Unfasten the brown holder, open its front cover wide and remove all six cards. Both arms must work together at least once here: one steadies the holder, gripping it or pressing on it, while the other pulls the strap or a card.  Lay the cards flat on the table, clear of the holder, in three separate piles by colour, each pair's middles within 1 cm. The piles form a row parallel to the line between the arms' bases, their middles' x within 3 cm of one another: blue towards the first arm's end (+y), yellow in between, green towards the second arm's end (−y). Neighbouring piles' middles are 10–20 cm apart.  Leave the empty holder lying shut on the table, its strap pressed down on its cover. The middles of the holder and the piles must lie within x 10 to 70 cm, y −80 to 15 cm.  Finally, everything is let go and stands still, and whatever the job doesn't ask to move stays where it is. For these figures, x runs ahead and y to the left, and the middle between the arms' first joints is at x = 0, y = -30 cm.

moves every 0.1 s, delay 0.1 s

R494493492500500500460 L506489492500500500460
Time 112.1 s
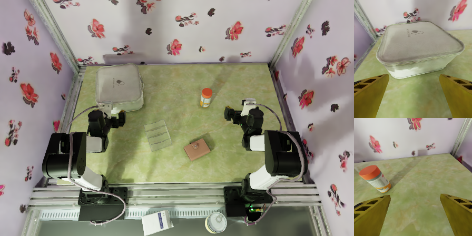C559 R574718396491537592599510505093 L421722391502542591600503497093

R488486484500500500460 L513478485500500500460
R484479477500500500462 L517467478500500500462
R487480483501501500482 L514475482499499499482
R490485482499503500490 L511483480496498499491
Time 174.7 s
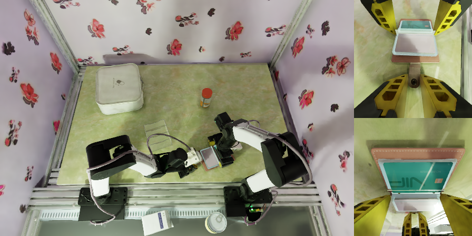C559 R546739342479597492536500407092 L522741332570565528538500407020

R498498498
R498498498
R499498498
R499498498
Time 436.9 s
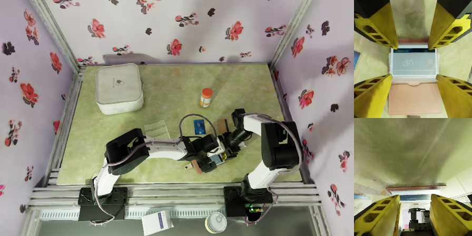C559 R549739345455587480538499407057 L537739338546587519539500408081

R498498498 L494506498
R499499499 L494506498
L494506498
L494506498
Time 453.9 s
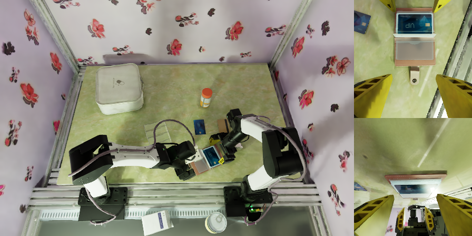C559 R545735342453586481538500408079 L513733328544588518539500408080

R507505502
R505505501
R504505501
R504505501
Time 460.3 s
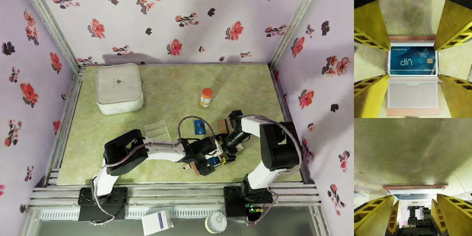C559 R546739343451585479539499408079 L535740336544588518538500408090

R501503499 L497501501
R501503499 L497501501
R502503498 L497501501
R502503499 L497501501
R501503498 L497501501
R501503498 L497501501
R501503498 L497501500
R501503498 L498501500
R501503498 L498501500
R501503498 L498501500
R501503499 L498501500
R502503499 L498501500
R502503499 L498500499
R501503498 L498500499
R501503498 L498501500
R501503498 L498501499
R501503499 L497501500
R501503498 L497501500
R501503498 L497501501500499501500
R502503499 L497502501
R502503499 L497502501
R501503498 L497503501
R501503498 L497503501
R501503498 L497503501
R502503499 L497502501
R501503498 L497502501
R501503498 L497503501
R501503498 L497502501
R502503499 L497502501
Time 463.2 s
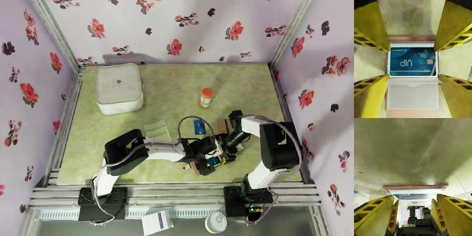C559 R546739343451585479539499408079 L535740336545588518538500407090

R502503499 L497502501
R501503498 L497502501
R501503498 L497502501
R501503499 L496499500
R502503498 L495495500
R502502499 L492494499
R502503498 L491493498
R501502498 L490494498
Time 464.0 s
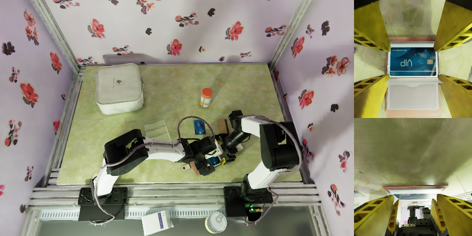C559 R546739343451584479539500408079 L535740336545587518538500408091

R500502498 L489496497
R500502497 L491497496
R499502497 L492498497
R498502497 L496498497
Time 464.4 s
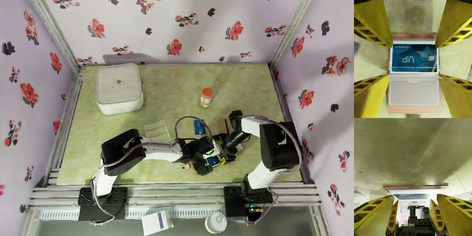C559 R546739343450584479539500408079 L532740337545587519539500408091

R498502496 L497498496
R497502496 L498498496
R497502496 L498498496
R498502496 L498498496
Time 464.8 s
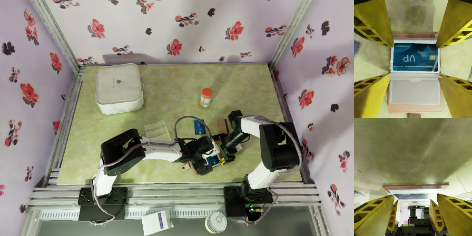C559 R545739342451584479538500408079 L532740337545587519539500408091

R499502496 L498498496
R499502496 L498498496
R499502496 L499498496
R499502496 L501498497
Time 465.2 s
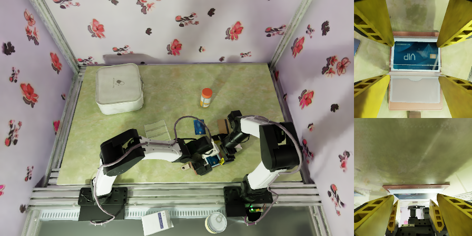C559 R545739342451585479538500408079 L531740336544588519540500408091

R500502496 L502498497
R500502496 L502498498
R500502496 L502498499
R500502496 L502498500
R500502496 L502498500
R500502496 L502498500
R500502496 L502498500
R500502496 L502498500
R500502496 L502498500
R500502496 L502498500
R500502496 L502498500
R500502496 L502498500
R500502496 L502498500
R500502496 L502499501
R500502496 L502499500
R500502496 L502499500
R500502496
R501500498500499499495
R502498499500499499495
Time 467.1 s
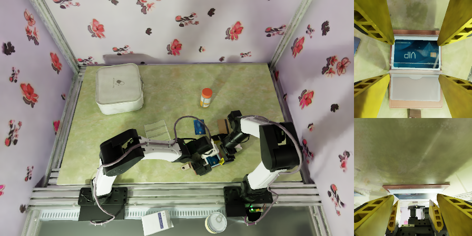C559 R545739342450584479538500408078 L531740336543588519540500408091

R503496499500499499494
R504494500500499498494
R507494501500499498494
R510493502
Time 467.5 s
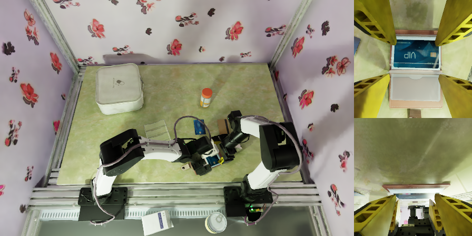C559 R545739342450584479538500408070 L531740336543588519540500408091

R513493503
R514494504
R511494504
R509495505
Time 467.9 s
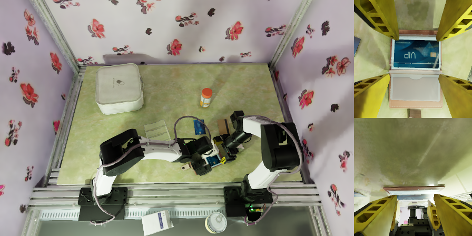C559 R548739343451585480538500407068 L531740336543588519540500408091

R508496505
R507497504
R505497503
R504498503
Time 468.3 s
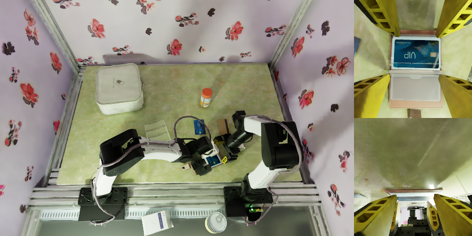C559 R549739343451585480539500408068 L531740336543588519540500408091

R504498503
R503498503
R503497503
R503497503
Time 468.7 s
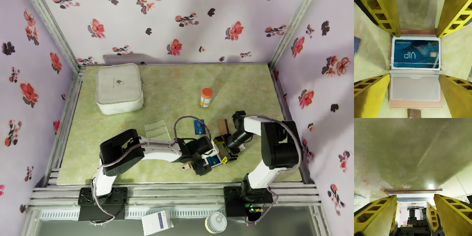C559 R549740343451585479539500408068 L531740336543588519540500408091

R503497503
R503497503
R503497503
R503497503
R502498501
hold
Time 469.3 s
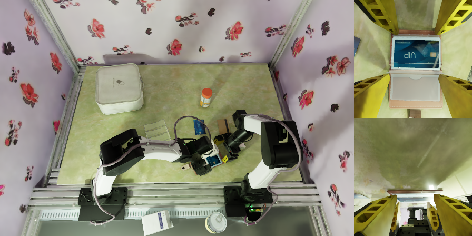C559 R550739344452585480539500408068 L531740336543588519540500408091

R500499498
hold
hold
hold
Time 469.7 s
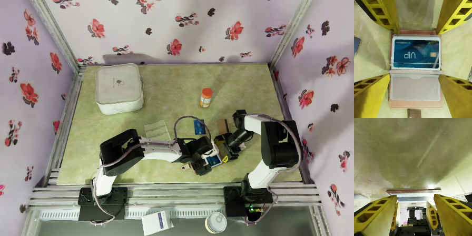C559 R550739343452585478539499408068 L531740336543588519540500408091

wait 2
R498500501
R497500500
R496501500
R495501499
R495501499
R495501499
R494501499
R493501499
R493501499
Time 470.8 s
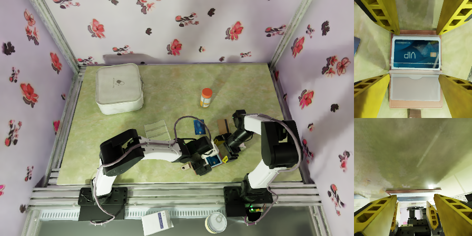C559 R549739343452585478539498408068 L531740336543588519540500408091

R493501499
R493501499
R493501499
R494501499
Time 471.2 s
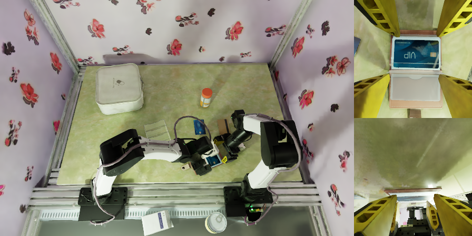C559 R549739343453585477540497408068 L531740336543588519540500408091

R494501500
R495501500
R495501500
R495501500
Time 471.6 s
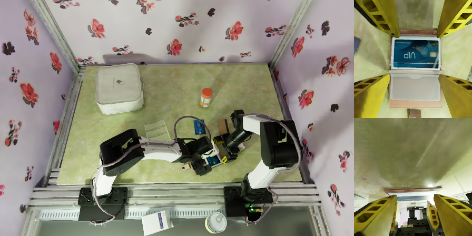C559 R548739343453585477539497408068 L531740336543588519540500408091

R496501500
R496501500
R497501500
R498501500
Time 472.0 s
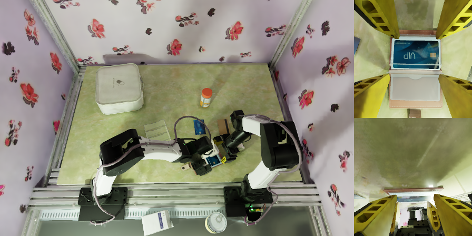C559 R548739343453586479539499408068 L531740336543588519540500408091

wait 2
R498500500 L501499500
R497500500 L501498499500501499500
R496500499 L502498499
R496500499 L502498498500502499500
R496500499 L502498499
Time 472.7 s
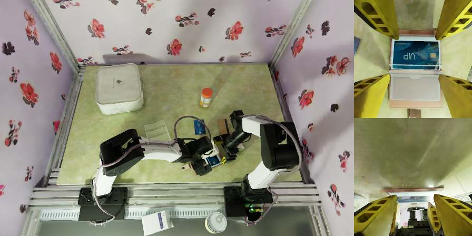C559 R547739343453586479539499408068 L531740336543588519540500408091

R496500499 L502498499
R497500499 L502498499
R498500499 L502499499
R498500499 L502499499
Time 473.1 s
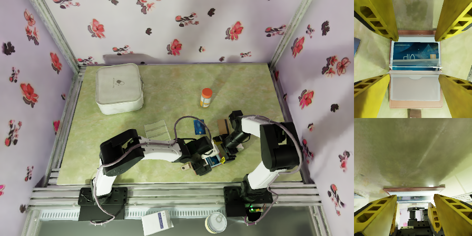C559 R547739343453586479539499408068 L531740336543588519539500408091

R498500499 L502498500
L502499500
L501499499
L501499500
L501499500
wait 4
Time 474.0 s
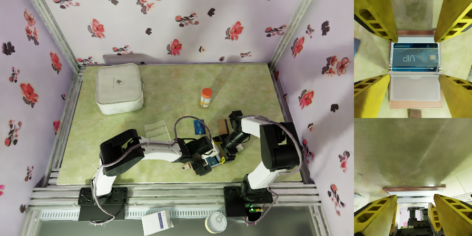C559 R546739342452585479539499408068 L531740336543588518538501408091

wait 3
L502499501
L503499501
L504499501
L505499501
L506499501
L506500501
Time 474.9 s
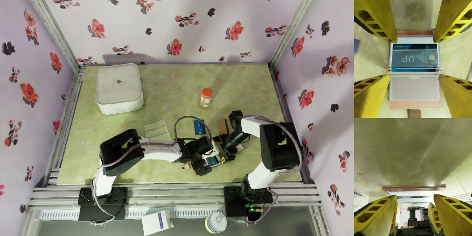C559 R546739342452585479539500408068 L531739336544588518538500408091

L505501501
L504503501
L504504501
L503504501
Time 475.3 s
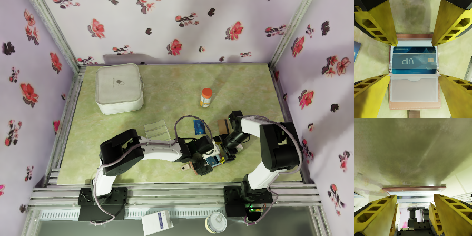C559 R546739342452585479539500408068 L532738336545587519538500407091

L502505501
L502506501
L502506501
L501506501
L499508500
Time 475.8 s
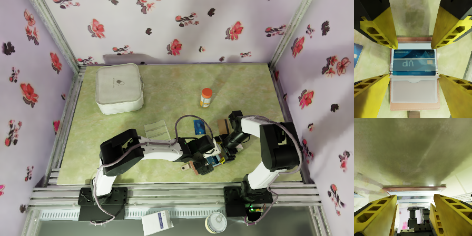C559 R546739342452585479539500408068 L533738337546587519538500407091

L498508499
L498505499
hold
hold
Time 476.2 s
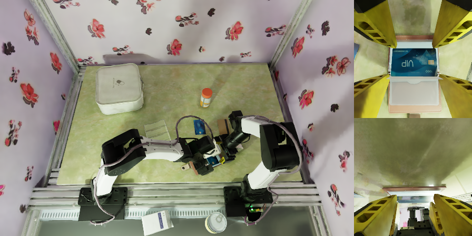C559 R546739342452585479539500408068 L533740336544588518538500408091

hold
L499501500
L499502500
L499502500
L499503500
L499503500
L499503500
L499503500
L499503500
L499503500
L499503500
L499502500
L499502500
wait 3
L500501500500500500495
L500501500500500500495
L500501500500500500495
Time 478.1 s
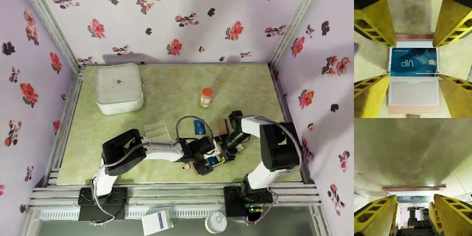C559 R546739342452585479539500408068 L533740336544588518539500408086

L499501500500500501495
L499501500500500501495
L500500500500500500495
L500501500500500500495
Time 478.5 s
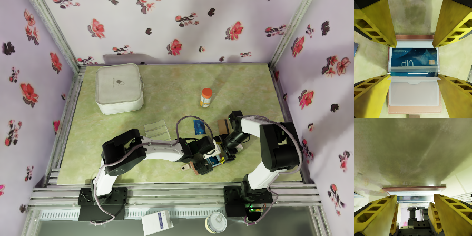C559 R546739342452585479539500408068 L533740336544588518539500408084

L500501500500500500495
L500501500500500501507
hold
hold
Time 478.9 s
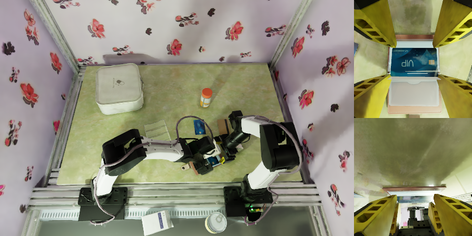C559 R546739342452585479539500408068 L533740336544588518539500408084

hold
R501498500500500500511
R501495500500500500511
R499495501500500500507
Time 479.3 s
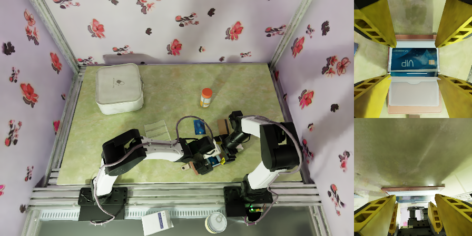C559 R546739342452585478539498408075 L533740336544588518539500408084

R496494503
R495495502
R494496502
R495498502
